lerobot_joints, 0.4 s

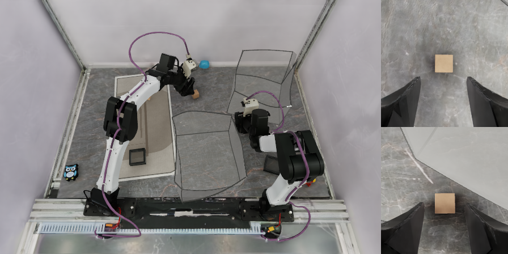R joints 8 97 32 33 -6 -4, 394 -233 26, 82 22 -52, 26 -97 -1, 54. L joints -22 139 120 -25 32 26, 541 9 85, 37 -72 -59, -88 -47 2, 59. Camera -167 -24 966, 49 2 -87, 3 -100 -1
{"right_j1.pos": 7.7, "right_j2.pos": 97.2, "right_j3.pos": 32.4, "right_j4.pos": 33.2, "right_j5.pos": -5.9, "right_j6.pos": -3.9, "right_grip.pos": 63, "left_j1.pos": -21.6, "left_j2.pos": 139.2, "left_j3.pos": 120.5, "left_j4.pos": -25.1, "left_j5.pos": 32.1, "left_j6.pos": 26.5, "left_grip.pos": 69}

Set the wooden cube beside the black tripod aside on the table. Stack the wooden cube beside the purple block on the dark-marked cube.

{"right_j1.pos": 7.7, "right_j2.pos": 97.2, "right_j3.pos": 32.4, "right_j4.pos": 33.2, "right_j5.pos": -5.9, "right_j6.pos": -3.9, "right_grip.pos": 64, "left_j1.pos": -22.2, "left_j2.pos": 142.4, "left_j3.pos": 120.9, "left_j4.pos": -21.7, "left_j5.pos": 31.6, "left_j6.pos": 26.2, "left_grip.pos": 69}
